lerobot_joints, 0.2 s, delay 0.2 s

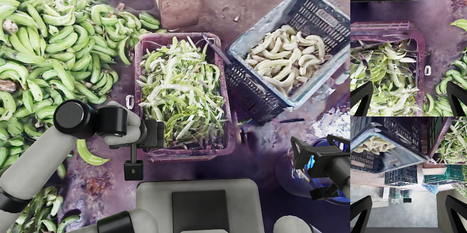R joints 48 72 123 -142 12 -69 -75, 278 -240 523, 76 2 -65, -4 100 -1, 89. L joints 10 105 51 -141 28 -52 -91, 301 192 444, 3 -1 -100, 0 100 -1, 89. Camera 177 114 1032, 31 -3 -95, -2 -100 3
{"right_j1.pos": 47.5, "right_j2.pos": 71.8, "right_j3.pos": 123.2, "right_j4.pos": -142.4, "right_j5.pos": 12.3, "right_j6.pos": -68.9, "right_j7.pos": -75.3, "right_grip.pos": 99, "left_j1.pos": 10.4, "left_j2.pos": 104.9, "left_j3.pos": 51.0, "left_j4.pos": -140.5, "left_j5.pos": 28.0, "left_j6.pos": -52.3, "left_j7.pos": -91.3, "left_grip.pos": 99}

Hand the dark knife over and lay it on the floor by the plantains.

{"right_j1.pos": 46.6, "right_j2.pos": 71.7, "right_j3.pos": 119.3, "right_j4.pos": -141.4, "right_j5.pos": 15.0, "right_j6.pos": -65.3, "right_j7.pos": -75.2, "right_grip.pos": 99, "left_j1.pos": 10.4, "left_j2.pos": 104.9, "left_j3.pos": 51.0, "left_j4.pos": -140.5, "left_j5.pos": 28.0, "left_j6.pos": -52.3, "left_j7.pos": -91.3, "left_grip.pos": 99}
